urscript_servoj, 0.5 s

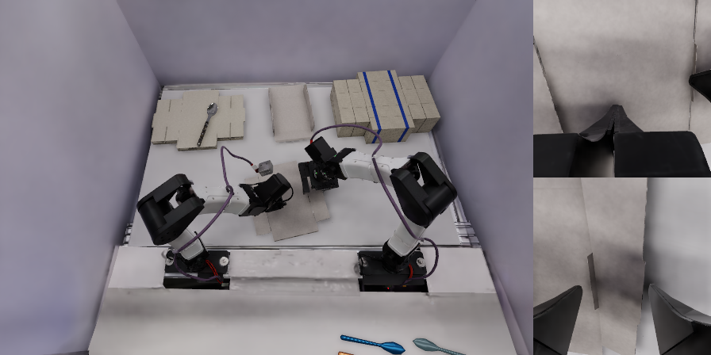R joints 39 99 55 -25 1 27, 254 -81 22, 28 21 -93, 23 -96 -15, 70. L joints -56 89 37 -5 -19 -65, 207 43 19, 55 -24 -80, 13 -92 37, 0. Camera -195 47 964, 46 4 -88, 1 -100 -4
servoj([0.6867, 1.7262, 0.9652, -0.4401, 0.0181, 0.4688]) # right
rq_move(51) # right
servoj([-0.9829, 1.5535, 0.6393, -0.0851, -0.3361, -1.1278]) # left
rq_move(255) # left

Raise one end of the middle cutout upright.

servoj([0.7241, 1.6989, 0.9742, -0.4493, 0.0272, 0.5184]) # right
rq_move(126) # right
servoj([-0.9775, 1.5938, 0.6628, -0.0615, -0.3522, -1.1318]) # left
